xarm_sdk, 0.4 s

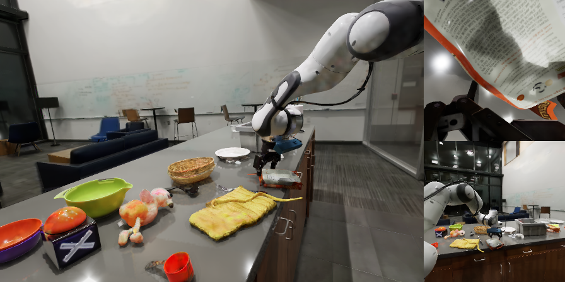R 723 8 21, 19 2 -98, -21 98 -2, 85. Camera -17 562 377, 90 -37 -21, -39 -92 -6
arm.set_servo_cartesian([723.2, 8.4, 21.3, -179.0, 11.0, -167.6])
arm.set_gripper_position(850)

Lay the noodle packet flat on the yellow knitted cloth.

arm.set_servo_cartesian([718.9, 1.3, 79.4, -184.2, 12.6, -171.5])
